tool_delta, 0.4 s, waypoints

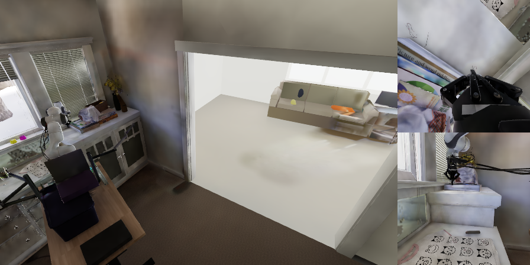R -1693 1203 2106, 0 100 5, -100 0 -5, 0. Camera 1477, 0 52 85, 100 0 0

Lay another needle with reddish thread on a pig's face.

R627571491501501496499
